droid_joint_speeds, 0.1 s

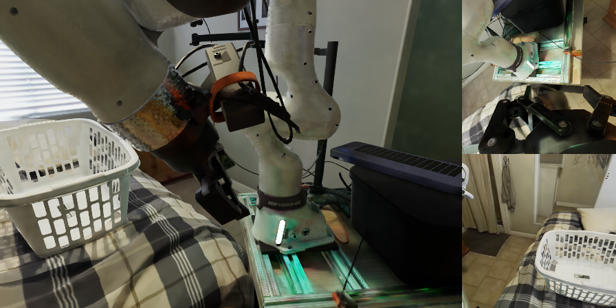R joints 62 -6 -8 -126 9 78 54, 146 282 321, -52 -42 -74, -13 90 -42, 86. Camera 188 656 513, -9 -94 -34, -100 9 0

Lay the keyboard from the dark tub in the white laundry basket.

[0.01, -0.01, -0.01, -0.01, 0.00, 0.00, 0.03, 0.00]
